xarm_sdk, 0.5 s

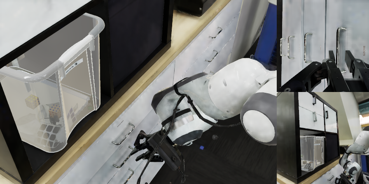R 709 -159 -218, 61 34 -72, 76 -1 65, 25. Camera 306 468 784, 39 -62 -68, -85 -53 0
arm.set_servo_cartesian([708.8, -159.0, -218.5, 137.9, -15.2, 102.9])
arm.set_gripper_position(241)

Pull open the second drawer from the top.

arm.set_servo_cartesian([731.2, -150.6, -241.3, 138.4, -15.5, 101.7])
arm.set_gripper_position(240)
